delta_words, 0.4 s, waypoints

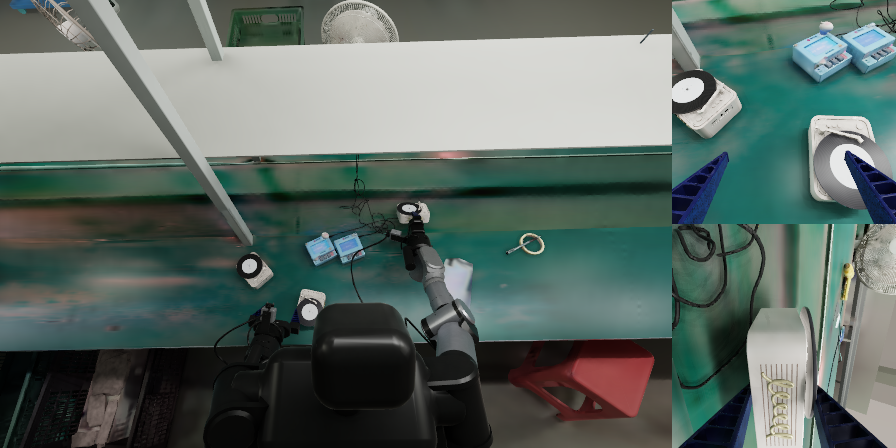R 300 1196 591, -2 50 87, -2 -87 50, 49. L -212 1110 202, 13 55 82, 99 1 -15, 103. Camera 1254, -2 90 43, 100 2 0

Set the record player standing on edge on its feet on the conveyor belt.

R right 2 down 7 away 2 tipaway 0 close 42
